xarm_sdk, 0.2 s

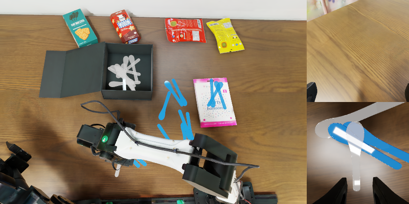R 159 78 58, -1 -3 -100, -31 -95 3, 28. L 181 430 141, 67 59 -46, 66 -75 1, 90. Camera 31 45 924, 33 -10 -94, -11 -99 7
right.set_servo_cartesian([158.7, 77.5, 58.1, 178.1, 0.3, -18.4])
right.set_gripper_position(264)
left.set_servo_cartesian([181.0, 430.2, 141.0, 179.4, -62.5, 42.0])
left.set_gripper_position(850)

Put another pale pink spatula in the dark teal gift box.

right.set_servo_cartesian([151.8, 77.9, 56.9, 178.9, 0.3, -17.7])
right.set_gripper_position(261)
left.set_servo_cartesian([181.0, 430.1, 140.9, 179.2, -62.4, 42.1])
